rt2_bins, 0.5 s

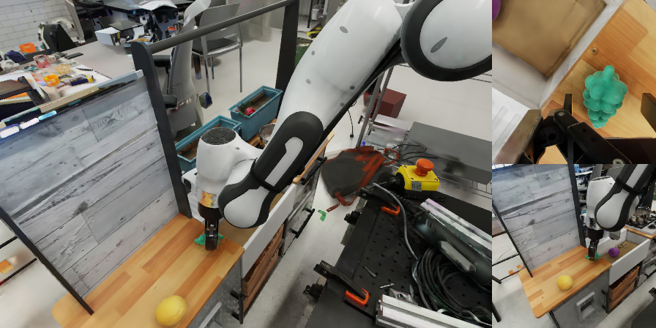R 651 172 32, 9 9 -99, -66 76 1, 71. Camera 299 471 686, 46 -60 -65, -79 -61 0

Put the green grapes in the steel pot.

0 128 128 124 128 128 129 49
